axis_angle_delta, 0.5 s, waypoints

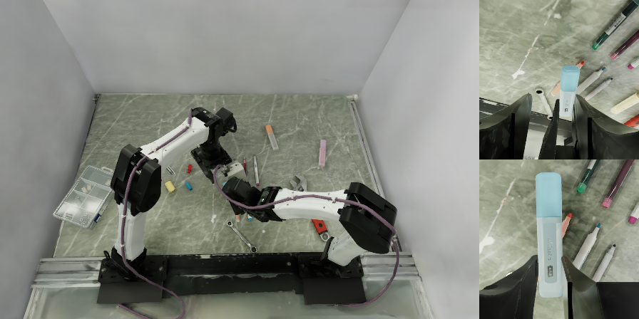R 207 -16 68, 60 29 -74, 48 -88 4, 23. L 279 49 115, 1 -1 -100, 52 -85 1, 45. Camera -179 18 968, 52 -4 -85, -3 -100 3

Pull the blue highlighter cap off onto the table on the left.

right position: -0.4 1.8 1.6; rotation: 0.81 -0.32 0.49 4.8; gripper: 0.0
left position: -0.5 0.0 -1.2; rotation: 0.12 0.50 0.86 0.9; gripper: 4.6
